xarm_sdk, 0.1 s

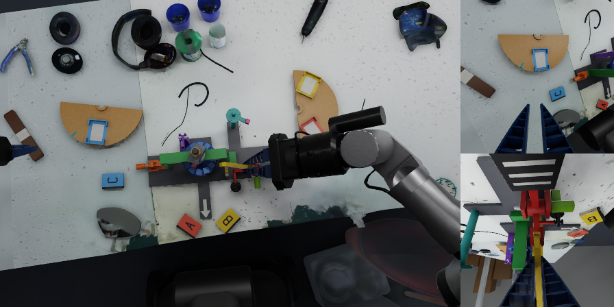R 331 -107 111, 5 76 -65, -100 3 -4, 8. L 414 364 177, 20 -36 -91, -28 -91 30, 15. Camera 241 -57 859, 17 -2 -99, -11 -99 0
right.set_servo_cartesian([331.2, -106.6, 111.3, -176.6, 49.5, -89.1])
right.set_gripper_position(64)
left.set_servo_cartesian([414.2, 364.1, 177.1, 161.7, -16.6, -11.9])
left.set_gripper_position(128)

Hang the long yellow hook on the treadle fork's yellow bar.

right.set_servo_cartesian([330.2, -101.2, 109.6, -176.7, 39.6, -89.1])
right.set_gripper_position(0)
left.set_servo_cartesian([414.2, 364.0, 177.1, 161.7, -16.6, -11.9])
left.set_gripper_position(123)
